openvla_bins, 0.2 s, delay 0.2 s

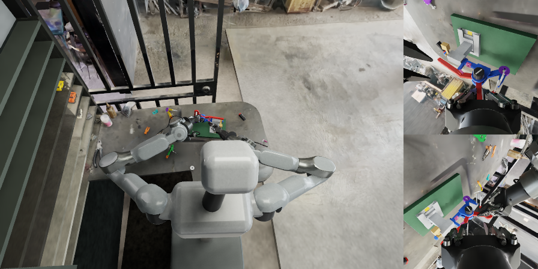R 56 -56 1276, -48 -44 76, -63 -43 -64, 39. L -15 -119 1361, 40 -36 84, -86 17 48, 14. Camera 1283, 0 -49 -87

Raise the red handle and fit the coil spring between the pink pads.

128 128 128 128 128 128 112 126 129 129 126 141 121 0
